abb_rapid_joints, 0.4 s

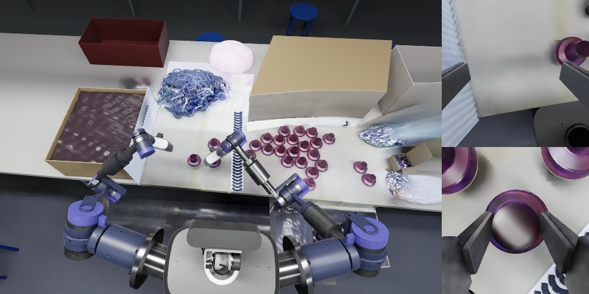R joints 147 -101 -115 -59 16 93 6, 519 72 85, 27 22 -94, 64 -77 0, 43. L joints 45 64 -58 -113 -38 116 -48, 506 334 207, 34 -7 -94, -20 -98 -1, 89. Camera -103 4 1314, 50 2 -87, 6 -100 1
T_ROB_R: MoveAbsJ [147.2,-100.8,-115.4,-59.0,16.2,92.8,6.3], vmax, fine, tool0;
T_ROB_R: g_MoveTo 42.9;
T_ROB_L: MoveAbsJ [45.4,64.2,-57.6,-113.4,-38.4,116.2,-47.8], vmax, fine, tool0;
T_ROB_L: g_MoveTo 89.2;

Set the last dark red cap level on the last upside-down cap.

T_ROB_R: MoveAbsJ [147.5,-100.8,-115.2,-58.6,16.5,93.1,6.3], vmax, fine, tool0;
T_ROB_R: g_MoveTo 83.7;
T_ROB_L: MoveAbsJ [45.5,64.2,-57.6,-113.1,-38.6,116.1,-47.5], vmax, fine, tool0;
T_ROB_L: g_MoveTo 90.0;
